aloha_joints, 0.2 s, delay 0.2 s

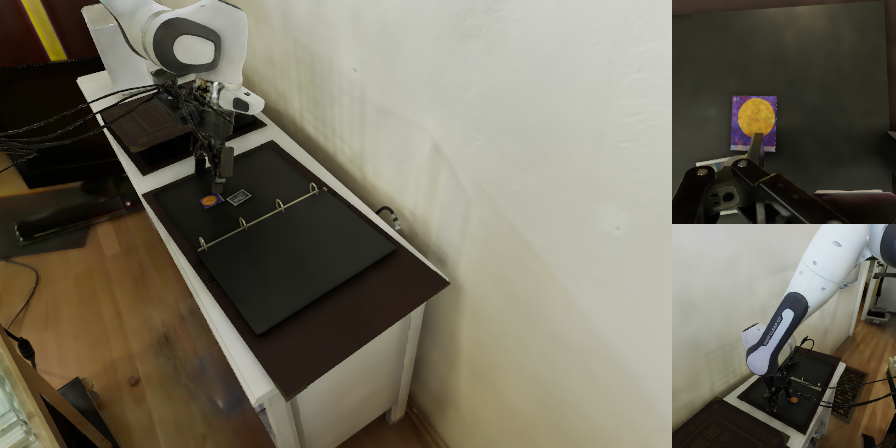R joints 32 57 -21 -102 29 130 4, 496 114 10, -38 -3 -92, 16 98 -9, 87. Camera 182 -589 570, 50 52 -69, 70 -72 -3
[0.563, 1.001, -0.361, -1.774, 0.510, 2.276, 0.071, 0.98]

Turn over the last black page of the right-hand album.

[0.577, 0.946, -0.383, -1.834, 0.497, 2.267, 0.076, 0.97]
